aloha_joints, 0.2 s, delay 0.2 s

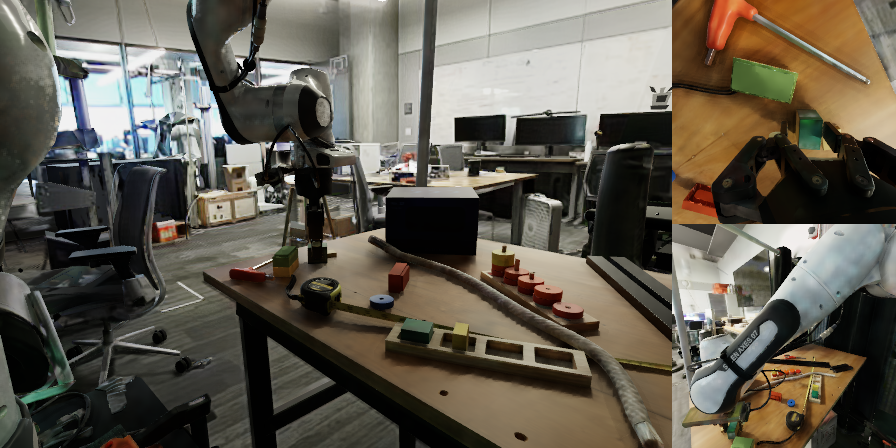R joints 32 32 -1 -104 0 135 70, 554 341 27, -2 -1 -100, 62 78 -2, 46. Camera 61 -304 257, 63 75 -21, 76 -65 -3
[0.564, 0.557, -0.011, -1.807, -0.004, 2.357, 1.229, 0.57]

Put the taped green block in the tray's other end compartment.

[0.561, 0.554, -0.009, -1.820, -0.002, 2.389, 1.221, 0.52]
